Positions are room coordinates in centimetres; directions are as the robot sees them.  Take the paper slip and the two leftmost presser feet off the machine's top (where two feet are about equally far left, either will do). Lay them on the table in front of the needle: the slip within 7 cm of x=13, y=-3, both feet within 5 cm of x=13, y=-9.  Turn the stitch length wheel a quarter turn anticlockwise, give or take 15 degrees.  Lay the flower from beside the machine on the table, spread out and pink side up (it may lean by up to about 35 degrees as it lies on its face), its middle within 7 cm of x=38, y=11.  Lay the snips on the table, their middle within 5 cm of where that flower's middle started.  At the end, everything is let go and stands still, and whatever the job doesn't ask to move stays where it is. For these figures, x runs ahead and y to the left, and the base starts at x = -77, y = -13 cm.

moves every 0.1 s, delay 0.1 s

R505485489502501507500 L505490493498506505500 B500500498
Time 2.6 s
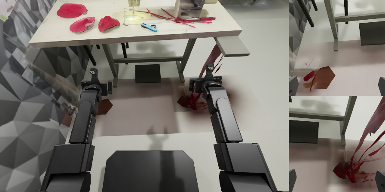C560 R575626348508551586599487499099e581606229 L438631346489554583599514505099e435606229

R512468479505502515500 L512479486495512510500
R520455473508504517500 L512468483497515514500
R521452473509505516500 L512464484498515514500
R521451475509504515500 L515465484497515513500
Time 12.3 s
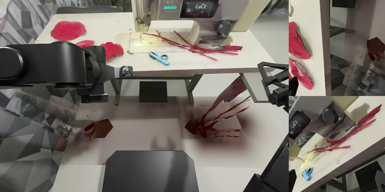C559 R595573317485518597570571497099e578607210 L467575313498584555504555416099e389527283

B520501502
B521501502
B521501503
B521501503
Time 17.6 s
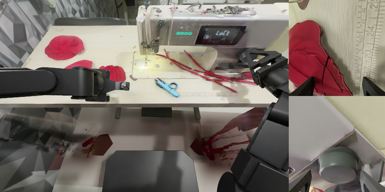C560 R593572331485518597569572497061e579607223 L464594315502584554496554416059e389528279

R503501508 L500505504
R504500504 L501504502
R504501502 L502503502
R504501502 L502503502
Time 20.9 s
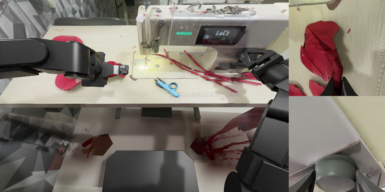C559 R590573335489521597581558497051e582606225 L461586321502588547496547412010e386520281

R499499500500499487490 L497461524500499500491
R499500500500499492490 L498472520
R499500500500500492490 L499477516500499500491
R499501499500500489490 L499475514496500501491e506476504
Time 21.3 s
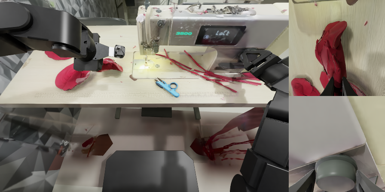C559 R590573335492523597589545497051e586605224 L459575326501590543497543410010e386512281

R498500500499499488490 L500462524499500500491e508468504
R499500500499499492490 L500474519
R498500500500499489490 L496489515497493499491
R498501499500500483490 L494495512493488498491
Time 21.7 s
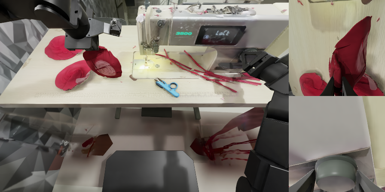C559 R590573335495525597594533497051e589604223 L459564332502591542499542409009e388505281

R498500500499499481490 L492493519494485497491
R497500499499499481490 L493492521495483496492e508485505
R497500500499499481490 L494496521495482496492e510485507
R497500500499499481490 L495496521495484497492
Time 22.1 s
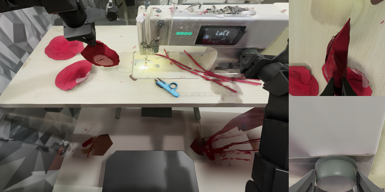C559 R590573335502526596600506496050e594602222 L456561337499595533522532408009e389502282

R497500499499499481490 L498501520493484496492
R497501499499499481490 L499502521493483497492
R496501500499499481490 L502502521494483496492e518489514
R496500500500499481490 L504501521494483496492e520486514
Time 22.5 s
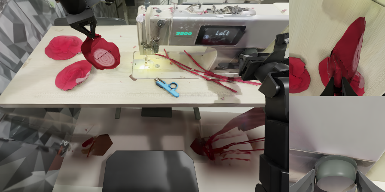C559 R590573335510526596597477496050e599599222 L455561344499597523546521414009e393499286

R496501499499499482490 L499499522494483499492
R496502499499499482490 L502499523494483496492
R496501500499498489490 L501502514497490498492
R496501500499498491490 L502502513497491498492e514490508
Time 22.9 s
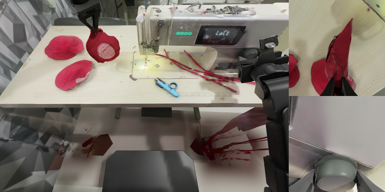C559 R590573335517523596588452496050e604597222 L455560352500599515566511426009e400496291

R497501499499499488490 L505503511495490497492e517488509
R496502499499499488490 L501501515497490501492
R496502500500499494490 L502499510499494500492
R497502500500499495490 L501502507499495499492
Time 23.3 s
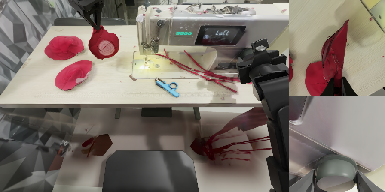C559 R590573335520521596580440497050e606595222 L456560356502600510575505434009e404493293

R496501500500498494490 L503502507498494499492e512491505
R496502500499498493490 L505503508498494499492e516489507
R497501500499499492490 L503501510498494501492
R496502499499499492490 L503500509498493499492
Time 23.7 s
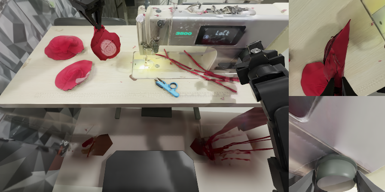C559 R590573335522519596574433497050e608594222 L457560358505600506581500441009e407491294

R496502499499499496490 L501502506499495500492
R496502500 L503503502
R497502500499499500514 L504503500
R497502499499499500512 L504503500
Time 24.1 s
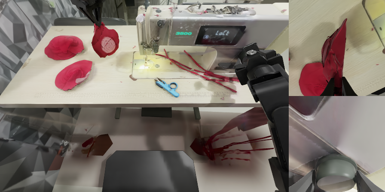C559 R590573335523519596571430497051e609594222 L456560359505600506583499445009e408491295

R496502499500498500510 L503504500
L503504500
L502502500
L501502500
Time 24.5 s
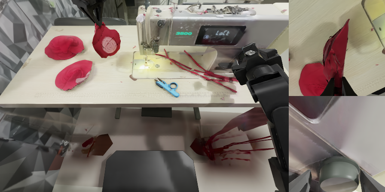C559 R589573335521518596571429498061e609594222 L457560360505600506583500445009e409491295

L500502500
L500503500
L500503499
L500502499
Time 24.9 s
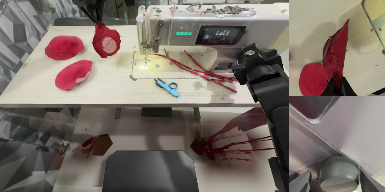C559 R589573335521518596571429498061e609594222 L457560360505600506583500445009e409491296

hold
hold
hold
hold
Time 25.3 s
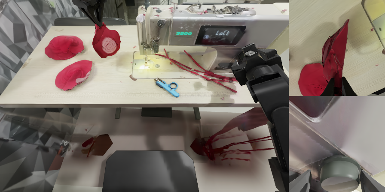C559 R589573335521519596571429498061e609594222 L457560360505600506583499445009e409491296

hold
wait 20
R496500486 L503500506500495498492
R492501472498500500500 L505501511499489496492
R489500466 L508501514498488496492
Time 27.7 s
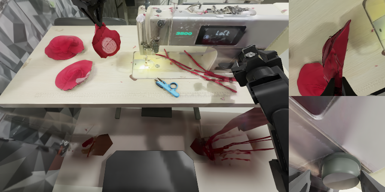C560 R592573330522520596571430498061e611593218 L460559359505600506585498448009e413490296

R479497477494497503500 L511501518499486495492e518500510
R473497487488495505500 L514499521499483494492e520500511
R463492497488493505500 L510499522499482497492
R460490501489493504500 L512499522499482495492
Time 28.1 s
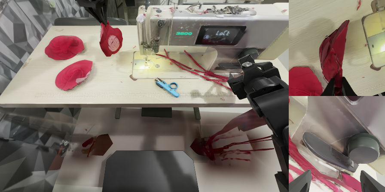C560 R585577320518537591574434512061e611592214 L464560364511599504594491468009e418491299

R471491503495494504500 L510501515499489496492
R472493502494495504489 L511501515499489496492
R465501499487494505489 L512499518499484494492
R469492504495494504493 L511499515500489495492e508514508
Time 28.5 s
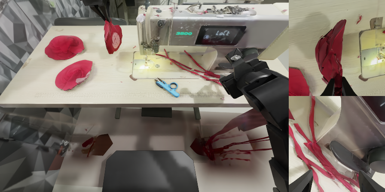C560 R574578320511553584575440528053e611593225 L467561370515599504598486487009e423493302

R469493504494495505500 L512500515500489496492e509517508
R464502498487495506500 L512501517499484494492
R468495505494495506500 L512500514499489495492
R470497505493495505500e551443557 L513499514499489495492
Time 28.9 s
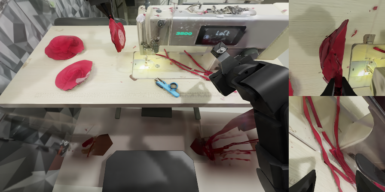C560 R562576320502564577576449541049e611589241 L471561375519598506598481505009e427498305

R466505500485495505500e580392587 L511500518499484494492
R484503501489493494500e566403574 L510501514499489496492e512515507
R480506499487495497500e529417569 L512501513499489495492e513517508
R468511497484493500500 L514502517498483493492
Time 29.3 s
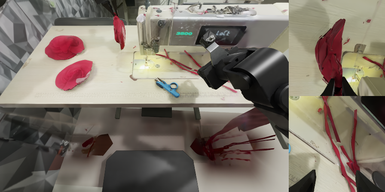C560 R552578319493576564577464552049e624567262 L474562380522597508594476523009e432501308

R474503502492494500500 L510501513499488495492
R474500504492496502500e486477534 L497509503502496491492
R466506499486495504500e481478537 L481519495504499485492
R472496507494495502500 L477520492501499489492e456535489
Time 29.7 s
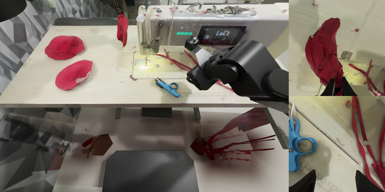C560 R543580317488586550574475562049e623555275 L478563383530595513590467529009e433505308

R471498505492496503500 L467518491501497490492e455537485
R469505500486495503500e478491525 L477510491504499484492
R471499504492496503500e480486525 L479508490503501488492
R472496507493496503500 L470513491503498489492
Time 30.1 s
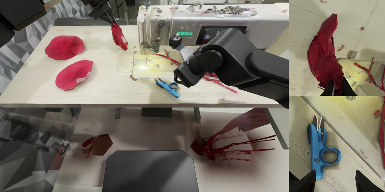C560 R532581317481591536571488569049e616551285 L468570379544588516584453529009e417518303

R466502501487494504500 L471513491505499486492e464536475
R470500504491497504500 L475512491503499490492e472533479
R485496507e490481515 L474518492502498489492
R496495506e500472512 L477514493506500485492
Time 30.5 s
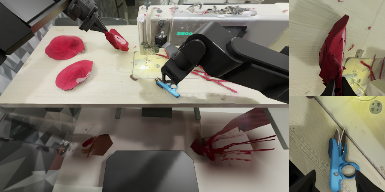C560 R521582316473594521568503574049e609549292 L459577376558579520575439525009e404531293

R501495505503499497500 L471517493505498484492
R503499502 L467527492502496488492e483537475
Re501482505 L474522496502496490492e491534481
Re501477506 L481515499502496490492
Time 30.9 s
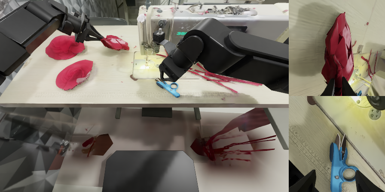C560 R520582317473594522568502574049e609543294 L452584373572565525562424520009e399541286

R503496503 L484512500501497493492
R500498501 L483510501501497494492
R499501498e500481505 L483510500501497495492e499517492
R498501498e500477506 L484511500500497497492e500518492
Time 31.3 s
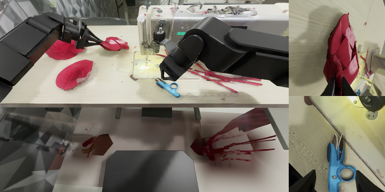C560 R521581318474594522568501573049e609538296 L450587372577558526556419517009e398547283

R503498500 L488510501500497496492
L491508501501498496492
L493508501500498496492
Re499482504 L494509500499498497492
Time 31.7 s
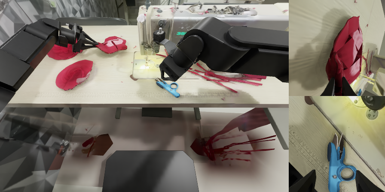C560 R522581318475594524567499574049e609534297 L446589371578556528553417517009e398550281

R500502498e499483504 L496506501499498498492
R502498502 L498503502e503507499
L498502502e503507499
L500503502
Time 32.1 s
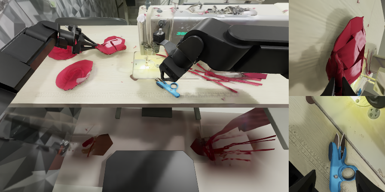C560 R521581318475594523567500574049e609530298 L445590371579554529552416517008e398552280

L500504501499499499522
L499504501500499499522
L500503501500499499519
L500503500
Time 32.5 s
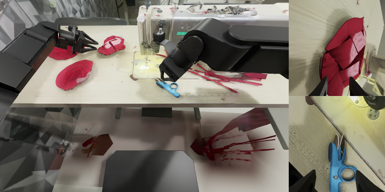C560 R521581318475594523567500574049e609530298 L445590371579554529551416518028e398553280

hold
hold
hold
hold
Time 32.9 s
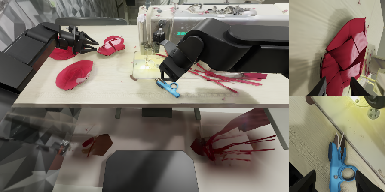C560 R521581318475594523567500574049e609530298 L445591371579554529550416518030e398553280

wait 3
R499507502503500504500 L490489496
R497514504506501507500 L480478493
R501519501505502506500 L478473493
R499521499505501507500 L471468493
R498519502507501508500 L471463492
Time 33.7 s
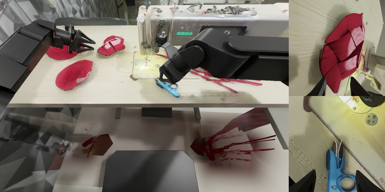C560 R520585321465588533569500573049e611535295 L440587369579554527550416520030e395551278

R500519500505502506500 L476462494503500500500
R500520499502501503500 L478465495503500500500
R499519499501500502500 L481470495
R501518501501501501500 L483473495
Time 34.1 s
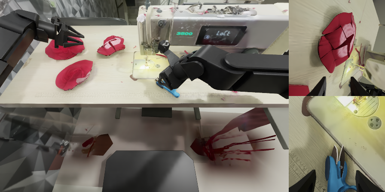C560 R519590320459583538569501573049e613541292 L434578367580554527550416520030e391547275

R503518503 L484475496e492493493
R504515504501502500500 L487478496e493494494
R503513504 L489482497
R503511502 L491488497
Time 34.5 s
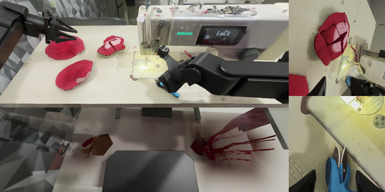C560 R519594320458582539569501572049e613544291 L430572365580553528549415519030e389546273

R503511503 L492489498
R502512503 L494490499
R503512502 L494490499
R502512502 L494490499
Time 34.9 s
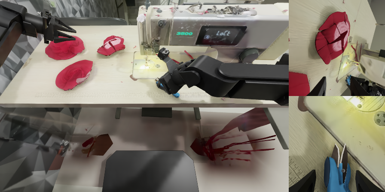C560 R519596320458582539569501572049e613545291 L430572365580553528550415519030e388545273

R502510503 L494490499
R502511503 L495492499
R502510502 L498497499
R502508502
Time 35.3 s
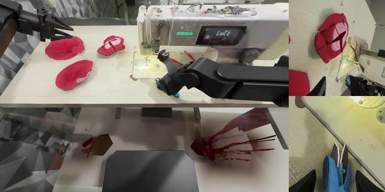C560 R519598320458582539569501572049e613545290 L428570365579553529550415518030e388544272

R501507502
R501506502
R501506502
R500505501500500500465
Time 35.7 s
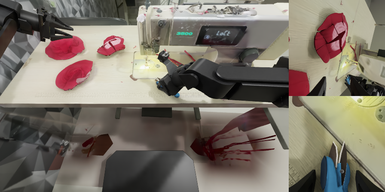C560 R519598320458582539570501572049e613546290 L428570365580553529550415518030e388544272

R500504501500500500465
R500504498499500500478
R500504497499500500491
R500504497499500500492
